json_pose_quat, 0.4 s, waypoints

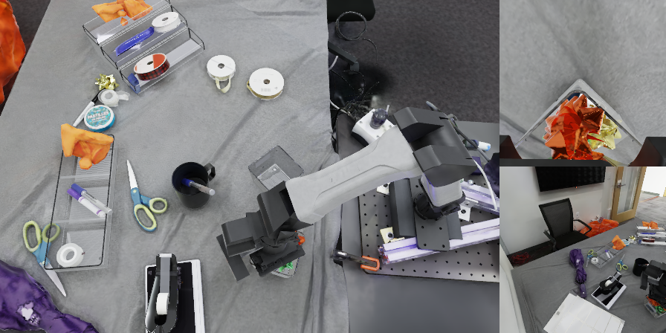R 322 110 73, 1 1 -100, 51 -86 0, 46. Camera 393 339 886, 3 -45 -89, -100 -7 1
{"arm": {"position": [0.322, 0.110, 0.073], "rotation": [0.005, -0.964, -0.267, -0.009], "gripper": 0.046}}

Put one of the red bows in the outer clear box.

{"arm": {"position": [0.323, 0.100, 0.144], "rotation": [0.012, -0.965, -0.236, -0.114], "gripper": 0.044}}
